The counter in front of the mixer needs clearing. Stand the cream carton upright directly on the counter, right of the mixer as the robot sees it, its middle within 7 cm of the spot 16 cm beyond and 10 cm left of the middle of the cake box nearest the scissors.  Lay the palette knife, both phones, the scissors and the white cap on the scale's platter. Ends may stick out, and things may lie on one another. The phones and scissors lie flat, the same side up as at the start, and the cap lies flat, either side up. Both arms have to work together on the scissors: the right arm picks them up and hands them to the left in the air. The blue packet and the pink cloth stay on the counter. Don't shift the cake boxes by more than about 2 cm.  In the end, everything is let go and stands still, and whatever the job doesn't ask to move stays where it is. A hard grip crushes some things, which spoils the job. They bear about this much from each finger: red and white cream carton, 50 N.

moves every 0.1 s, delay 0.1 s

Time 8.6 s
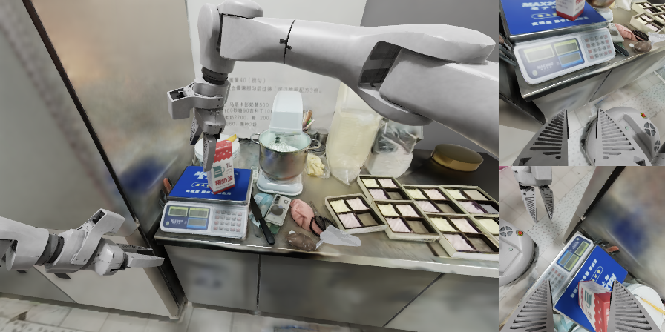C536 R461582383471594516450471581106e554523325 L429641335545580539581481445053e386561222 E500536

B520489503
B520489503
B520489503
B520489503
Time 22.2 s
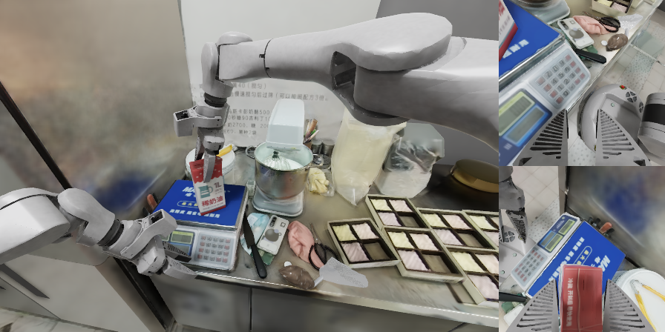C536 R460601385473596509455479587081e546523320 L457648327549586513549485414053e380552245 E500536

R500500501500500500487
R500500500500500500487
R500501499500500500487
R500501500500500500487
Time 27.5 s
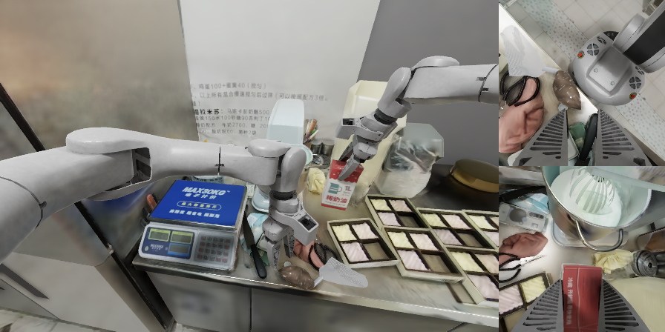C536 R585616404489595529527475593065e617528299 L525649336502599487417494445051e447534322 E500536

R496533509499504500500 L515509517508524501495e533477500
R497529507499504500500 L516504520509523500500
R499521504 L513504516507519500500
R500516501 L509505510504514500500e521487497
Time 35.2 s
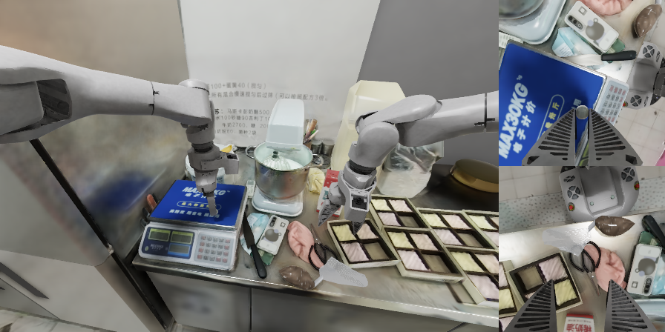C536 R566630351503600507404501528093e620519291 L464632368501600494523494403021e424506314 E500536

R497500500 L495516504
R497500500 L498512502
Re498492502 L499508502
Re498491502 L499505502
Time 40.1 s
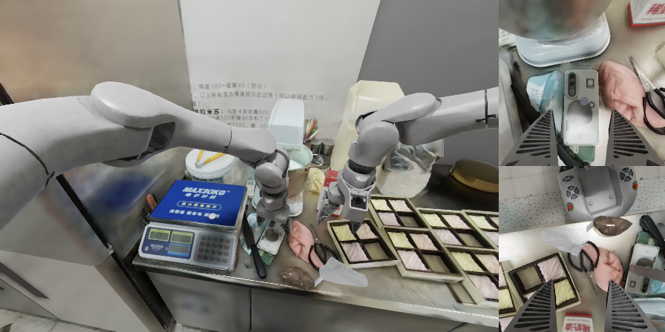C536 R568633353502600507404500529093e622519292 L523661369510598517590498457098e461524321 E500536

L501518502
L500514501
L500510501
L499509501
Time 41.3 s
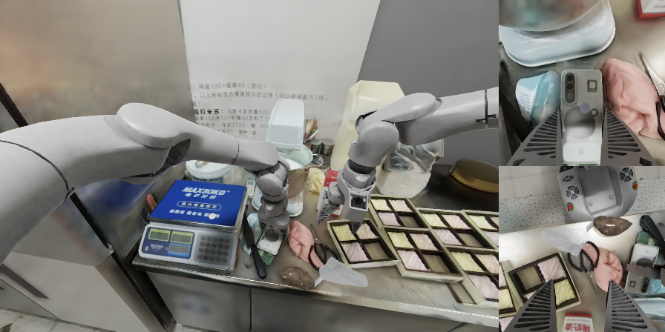C536 R568633353502600507404500529093e622519292 L524667370510598516590498457074e465529320 E500536

L499500499500500500486
L499500500500500500493
L500500501500500500493
L500500501500500500493
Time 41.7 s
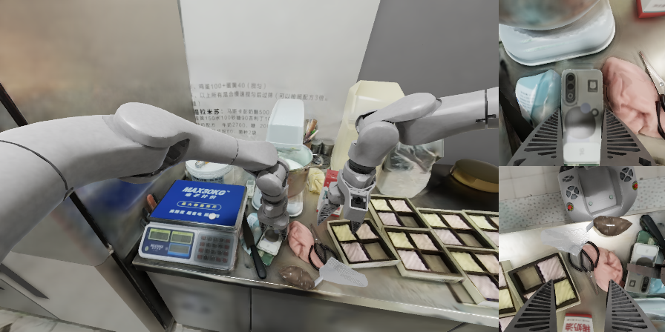C536 R568633353502600507404500529093e622519292 L523667370510598516590498457074e465529320 E500536

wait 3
L501491500
L503482500
L502469496
L499463494
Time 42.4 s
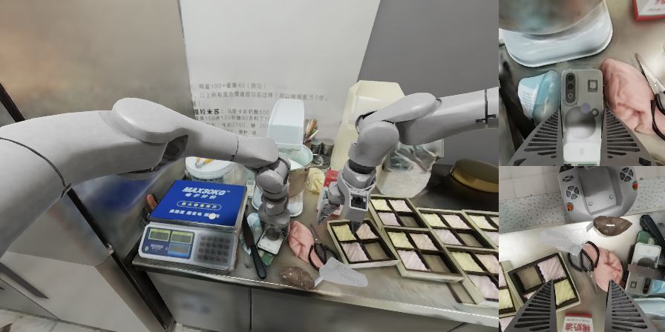C536 R568633353502600507404500529093e622519292 L524662368510598515590498456074e463524321 E500536

L497450495
Re498493502 L496440497
Re498493502 L493433503
R499498503 L489433506
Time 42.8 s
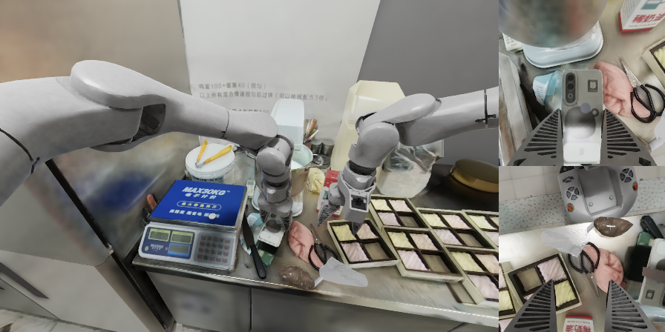C536 R568633353502600507404500529093e621518292 L522638366510598515590498456074e453511320 E500536

L469452513501498500490
L450472519500496500490
L438489521499494500490
L436496521500494500490
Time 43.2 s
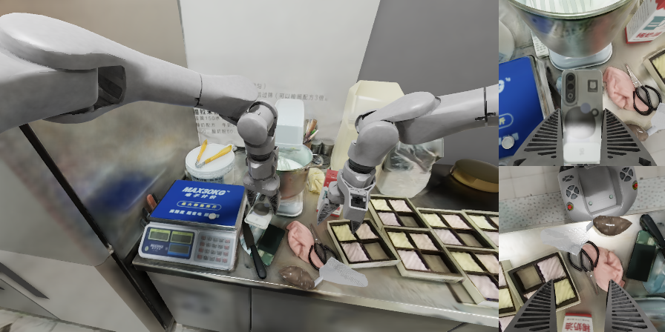C536 R568633353502600507404500529093e621517293 L503629372509598515592498461074e442503318 E500536

R493502498 L436499520500494500490
R484504497 L437499519499494500490
R469508493 L436500520499494500490
R459511491 L435500521499495499490
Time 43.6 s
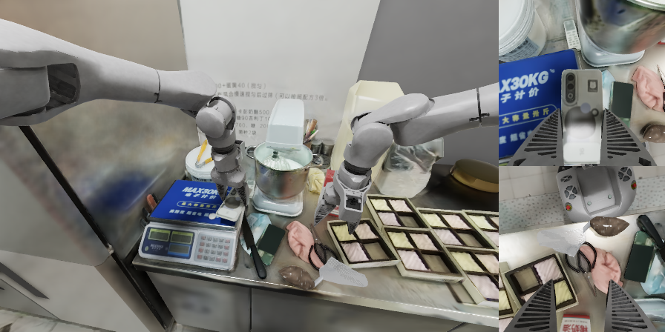C536 R560635352502600508405500530093e617517297 L478630379508599515594497467074e429503315 E500536

R450515488500497500495 L436500520499495499490
R445518486501496500495 L435501518499494500490
R443523481503491500492 L437502517499494500490e480511495
R445526478504487500492 L439502517499494500490e484512497
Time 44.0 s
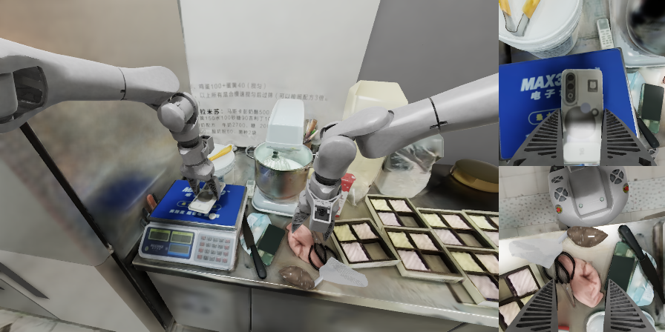C536 R539642347501599512403499522083e608519306 L453630387507599515596497473074e422506313 E500536

R448529476506481501492 L449507512499495500490
R451531475508478501492 L459508510499496500490
R458530473508478501492 L472510509
R463528474508479501492 L478513509
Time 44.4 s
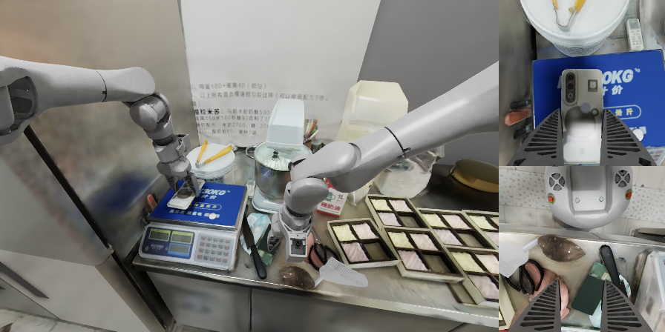C536 R521652340495597523400496494070e598524313 L437633391506599514597497478074e420510314 E500536

R472522479506484501492 L486516507
R478518482504487500492 L488518506
R485512488502491500492 L494515504
R490508491501494500492e496510502 L498512503e509502504
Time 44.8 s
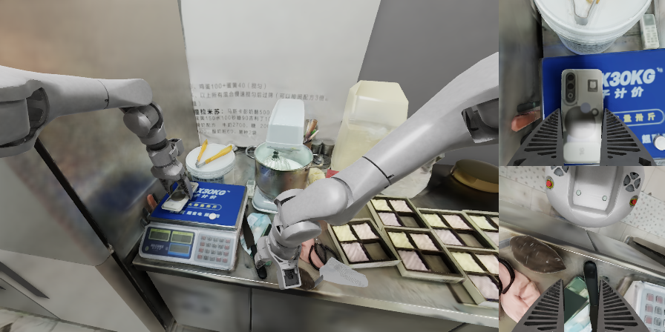C536 R514658335491596527402496479059e593528316 L433639393506599514597497478074e422513315 E500536

R495505495501497500492e499508500 L501507502e508499503
R496503495501498500493 L504499506
R498501497 L504499504501499499524
R500501498 L503499503501499499524
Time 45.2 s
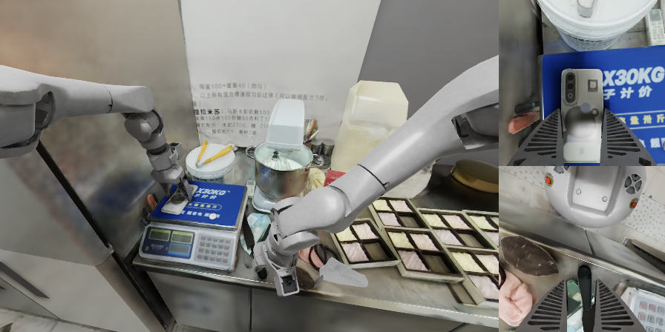C536 R512659334489595529403496476049e592530317 L433641393506599514598497478078e423513316 E500536

R501501498 L501499503501500499518
L502499502
L501499502
hold
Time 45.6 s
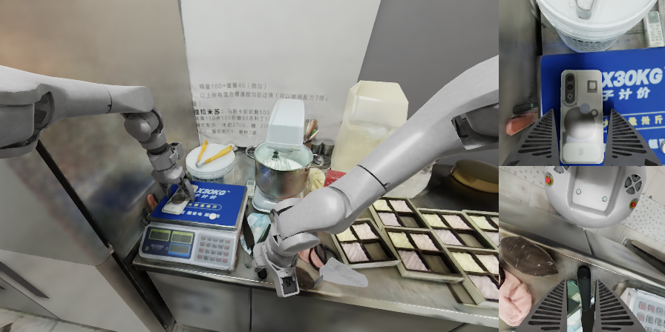C536 R513659334489595529403496476049e592530317 L433641393507599514597497478095e423513316 E500536

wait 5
R498508502 L501493498
R495515503500499500500 L501485497
R495516504 L504475490500504500500
R495514502 L507469485500509500500
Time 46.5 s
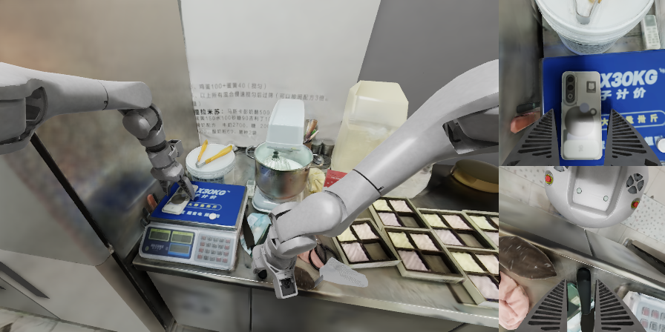C536 R512664335490595529403497475049e590533317 L435635391507599514597497474095e419509313 E500536

R497510501 L509474482501514500500
R498508501 L509482481501517500500
R498507502 L508490483501515500500e490483489
R498507502 L506493487501511500500e495486492
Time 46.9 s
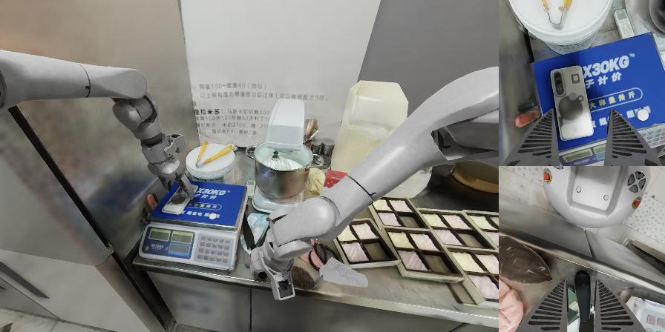C536 R511667335490595529403497475049e589535318 L437629384510599513589497455095e414502308 E500536

R499507502 L506491496501507500500
R499506502 L504495497501505500500
R498505501 L501499497500503501500
R498504501 L500500498
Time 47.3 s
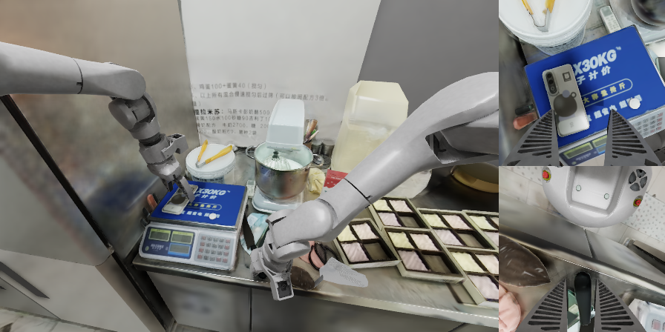C536 R511669336490595529403497475049e588536318 L439627383511598514586498449095e413500307 E500536

R499503500499499501493
R499501500499499501493 L498500499
R500500500500499500486
R498500500500499500486 L498501499
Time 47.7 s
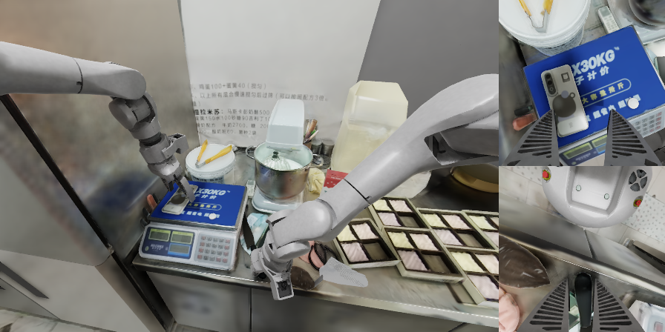C536 R511669336490595529403497475037e588537317 L439627383511598514586498449095e413499307 E500536

R497500499500499501486 L499501499
R498500500500500501486
R498500500499500501493
R497500500499500501493
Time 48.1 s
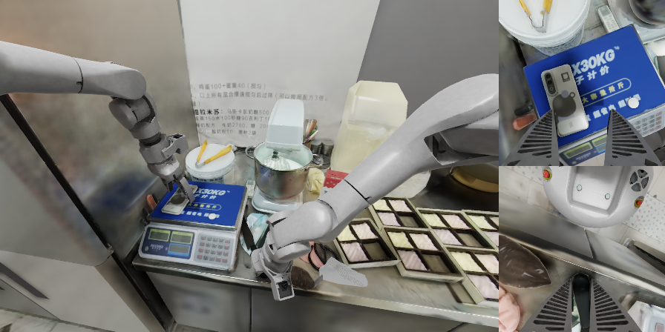C536 R511670336489595529403497474029e588536318 L439627383510599514586498449095e413499307 E500536

R497500500499500501493
R497500500
R497500500
R497500500
R497500500
R497500500
R497500500
R497500500
R497498500500502500490
R498496500500505500490
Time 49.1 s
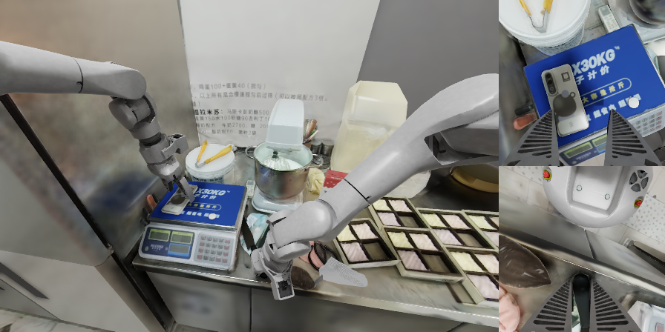C536 R511669336490595529403497476029e588537318 L439627383510599514586498449095e413499307 E500536

R498495500501508499490
R498496499501509499490
R497497499500509499490
R497497499500509499490
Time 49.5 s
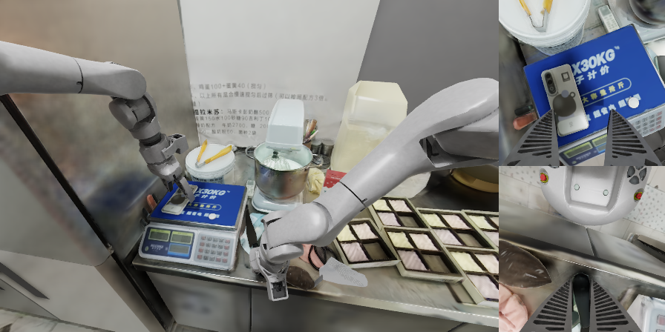C536 R511668336496595531401499488029e586539318 L439627383510599514586498449095e413499307 E500536

R495488501501510500490
R493481501501510500490
R487463501500511500490
R483448502500512500490
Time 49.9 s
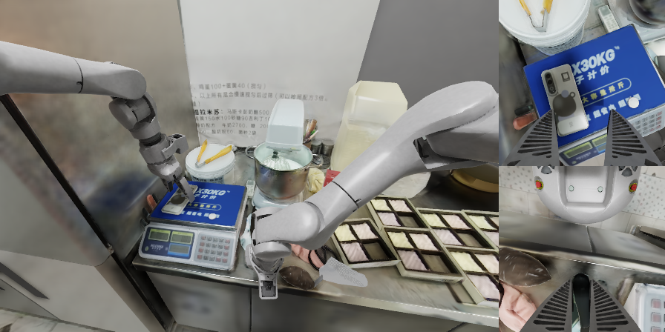C536 R508657336501595531400500503029e581536320 L439627383510599514586498449095e413499307 E500536

R480438506501513501490e479465509
R481437506501514501490e476459508
R471446522500511500490
R464459533498508500490
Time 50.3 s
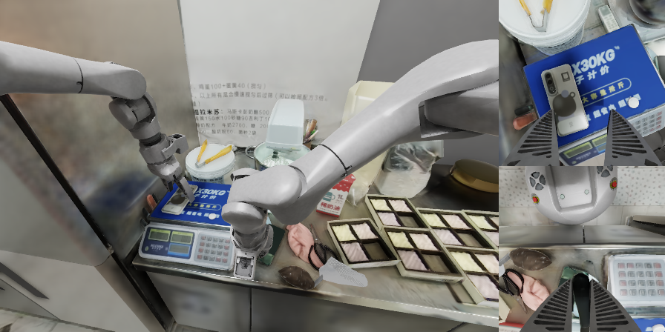C536 R498636340507595529402500521029e572528322 L439627383510599514586498449095e413499307 E500536

R461479542496504500490
R460493545495501501490e462493502
R466502536495500501490e464493500
R470499533498499501490
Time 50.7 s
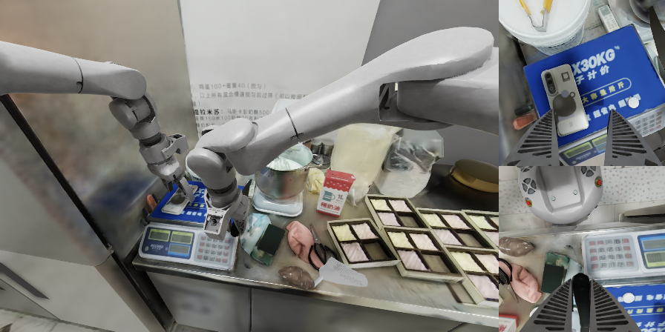C536 R486633354507597523403501523029e562527322 L439627383510599514586498449095e413499307 E500536

R479506522
R486514513
R492514505e485498498
R495512502e489492499
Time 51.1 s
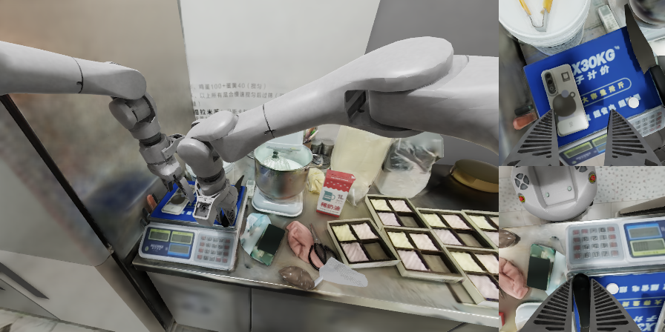C536 R481638360507597522403502523029e554528322 L439627383510599514586498449095e413499307 E500536

R495503503
R496501502
R498501501499500500516
R498500501499500501516e497495500
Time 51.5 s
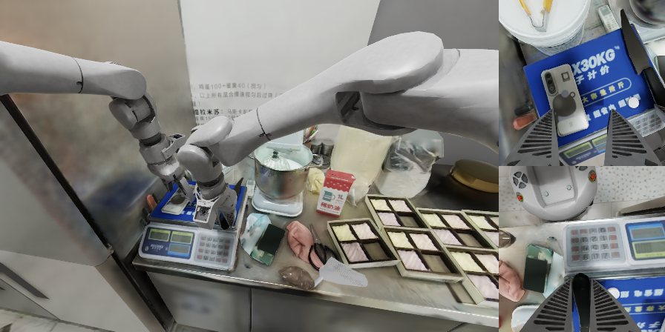C536 R480639361507597522403502523036e552527321 L439627383510599514586498449095e413499307 E500536

R499500499499500501513e498495500
R497498501
R497499500
R498499500
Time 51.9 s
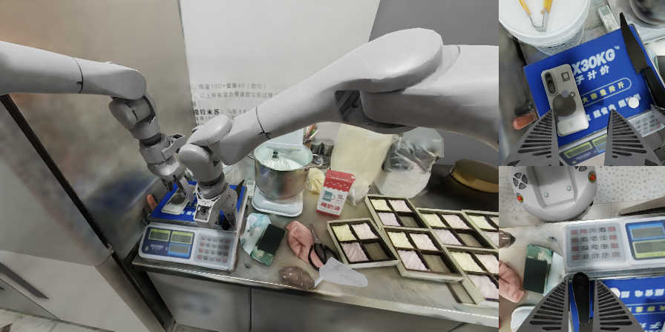C536 R480639361506597522403501523043e552526321 L439627383510599514586498449095e413499307 E500536

hold
hold
hold
hold
hold
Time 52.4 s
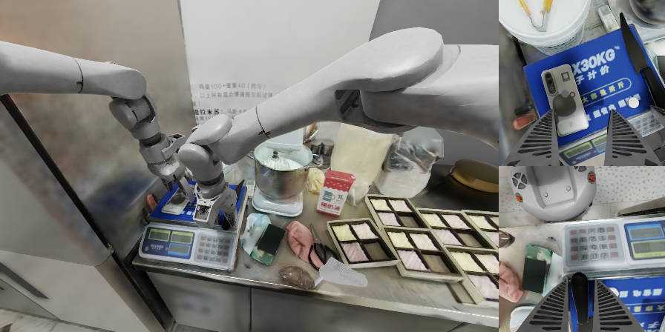C536 R480639361506597522403501523043e552525321 L439627383510599514586498449095e413499307 E500536

hold
R500491498
R500482495
R513474494
R528473493e524463499
R548484495e539464498
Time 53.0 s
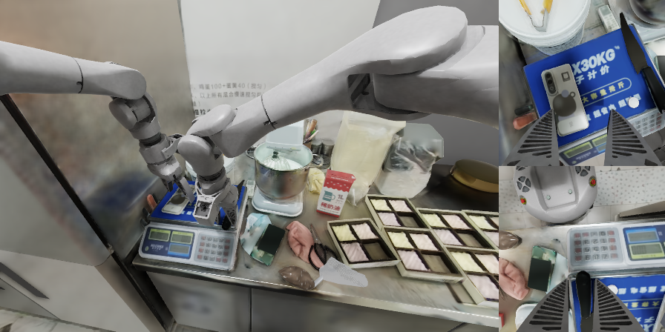C536 R487631356506598521402501522043e561517321 L439627383510599514586498449095e414499307 E500536

R562494500
R568501500 L509501496e504494500
R567501499 L518501492e505493500
R566502498 L535498490
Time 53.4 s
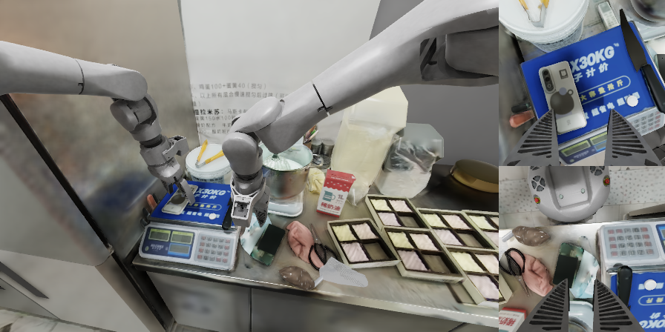C536 R510631355506598521402502522043e577508318 L442628380510599513587498450095e415499307 E500536

R566502498 L545499485
R565504496500499500500 L555501480501500499500
R563506496e554502473 L559502478
R560514495497496501500e551511473 L562502476
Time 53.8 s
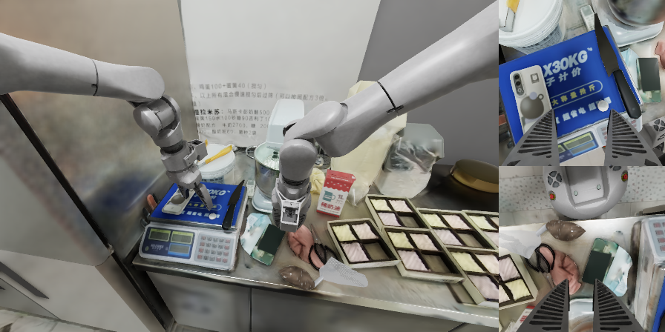C536 R539635353506598521402502520043e599506309 L465629371510599513587498451095e419497309 E500536

R560524492494493502500 L563501476502500500500
R551534493491489502500 L563501477e517503510
R543540493489487502500 L562501476e520506511
R534540492489488501506 L561507472500499499500
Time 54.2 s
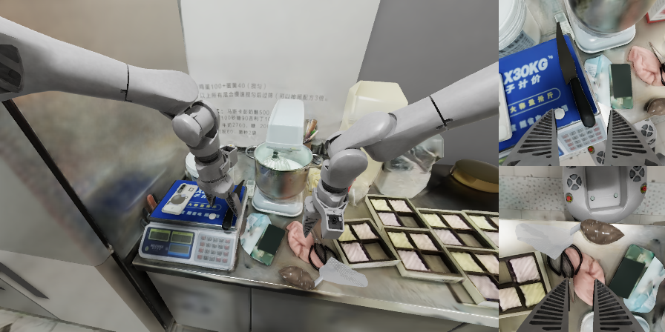C536 R558648351501600510400500504044e609512304 L489629362510598515588498452095e428497312 E500536

R527535491491490500506 L562506472
R517524494494493500500 L559517479
R513517495496496500500 L557529485
R508511498498498500500 L540545497
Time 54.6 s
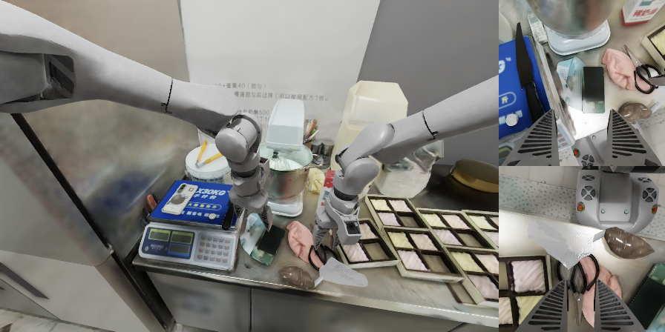C536 R564656349499600502400499495047e609516305 L511637355511598516588498452095e440503317 E500536

R506508498498498499500 L526554506
R504504499 L513550510
R503503500e502505500 L509541508
R501502501e503504499 L505527506
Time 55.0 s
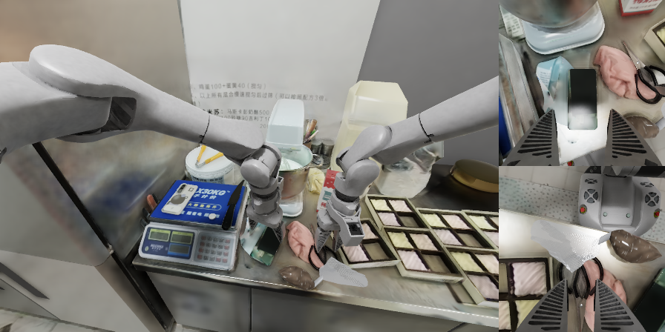C536 R564657349500600501400500494047e609518306 L516653358511598516588498452095e449513321 E500536

R502502500 L503518504
R502501501 L502509503
R502501501 L501506502
R502501501 L501503502
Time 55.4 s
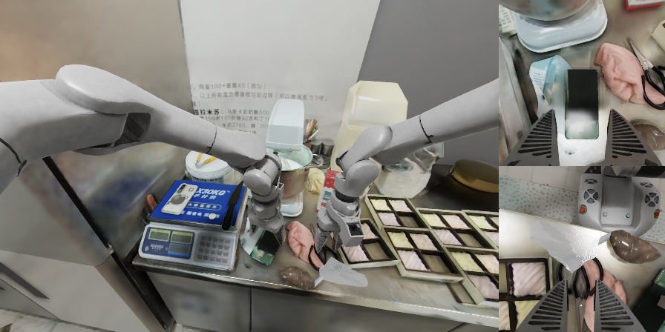C536 R565657348500600501400500494047e609519306 L517657359511598515588498453095e452517321 E500536

L500502501
hold
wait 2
L500508502
L501515504
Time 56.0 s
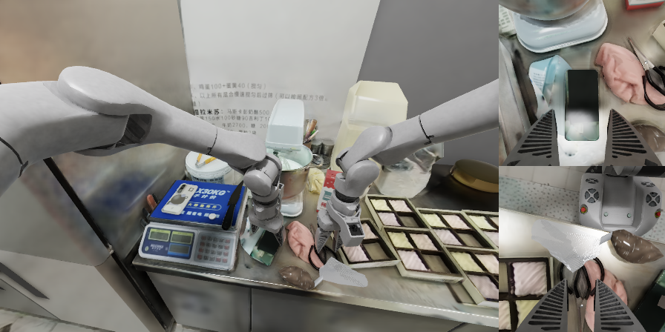C536 R565657349500600501400500494047e609519306 L517659360511598516588498452095e453519322 E500536

L502520505
L502522504
L501518502
L501513501
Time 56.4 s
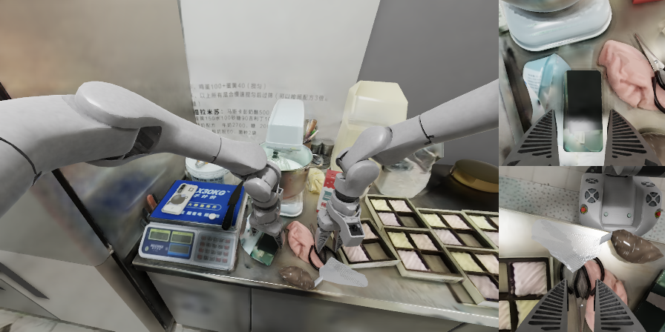C536 R565657349500600501400500494047e609519306 L517666362511598516588498452095e455523322 E500536

L501509501
L501509501
L501507501
L501505500
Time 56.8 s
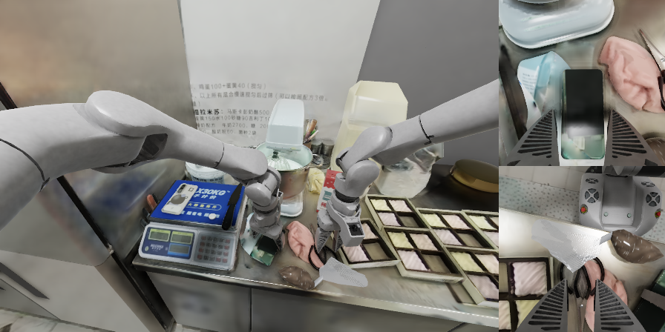C536 R565657349500600501400500494047e609519306 L517669362511598516588498452095e457526322 E500536

L500502500500499500493
L500501501500499500493
L500500501500500500486
L501500501500500500486
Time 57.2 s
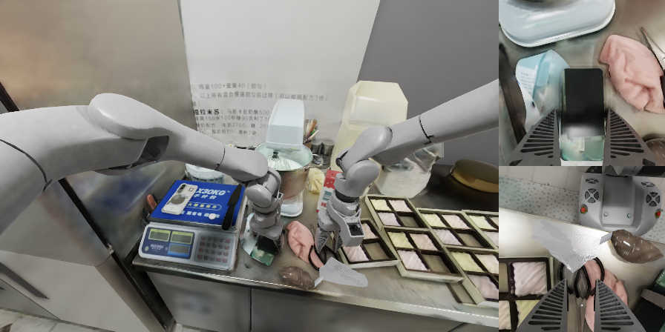C536 R565657349500600501400500494047e609519306 L517670362511598516588498453083e457526322 E500536

L501500500500500500486
L500500500500500500486
L500500500500500500486
L500500500500500500493
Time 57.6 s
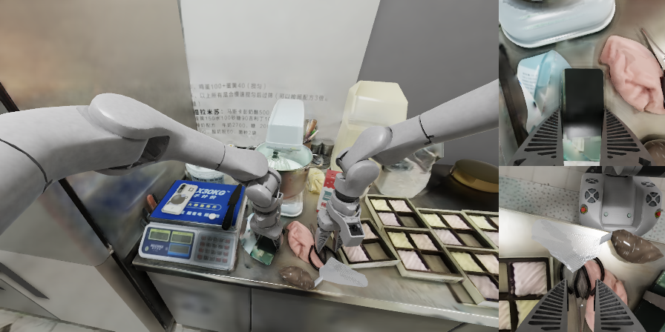C536 R565657349500600501400500494047e609519306 L517670362511598516588498453073e457526322 E500536

L500500500500500500493
L500500500500500500493
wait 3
L501491500
L503482500
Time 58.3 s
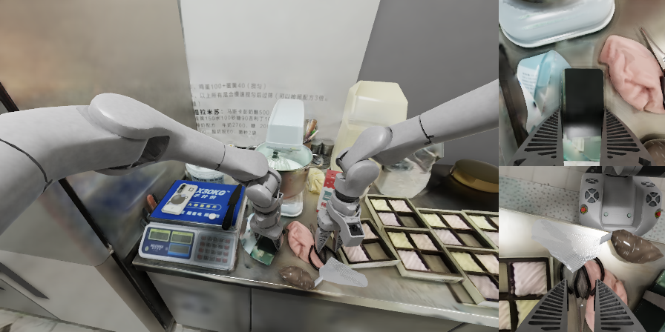C536 R565657349500600501400500494047e609519306 L518668361511598515588498453073e456524322 E500536

L502470498
L498464494
L497452494
L497441497
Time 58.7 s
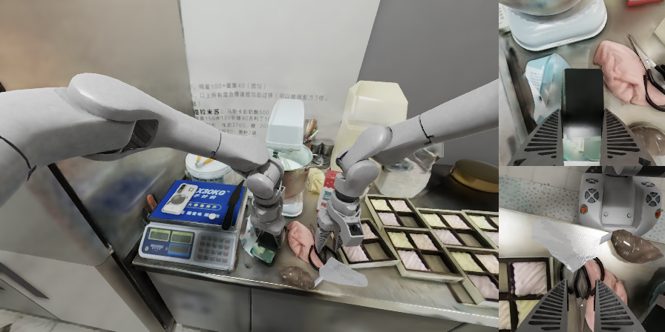C536 R565657349500600501400500494047e609519306 L518656358510598515588498453073e452516321 E500536

L496435502
L494433505
L475448514501498500490
L457463522501496500490
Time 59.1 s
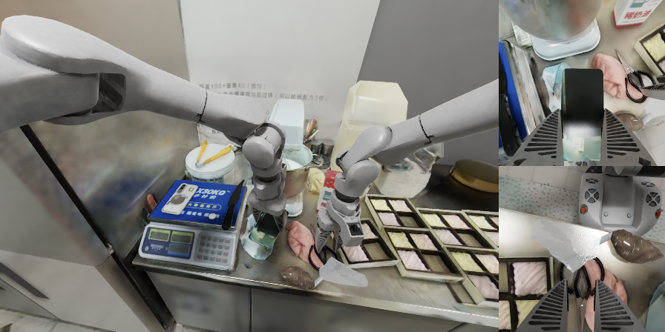C536 R565657349500600501400500494047e609519305 L514632359511598515588498453073e444503318 E500536

L444482526500494500490
L441492527499494500490
L437498528499494500490
L438498528500494500490
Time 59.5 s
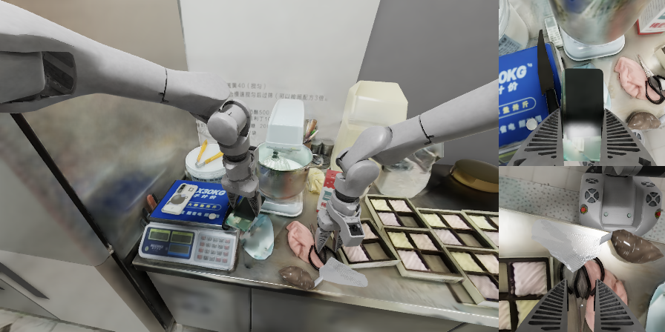C536 R565657349500600501400500494047e609519305 L491628368509598515592497460073e432499314 E500536

L438498527500493500490
L438498527499493500490
L437498527499494500490
L437500526499494500490e479513496
